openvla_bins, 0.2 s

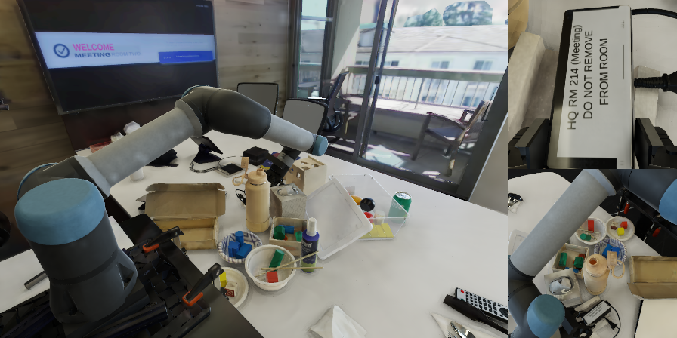R 39 103 1098, -58 82 3, -68 -50 54, 46. Camera 645, -2 -90 -44

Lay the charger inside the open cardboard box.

129 92 111 128 128 128 95
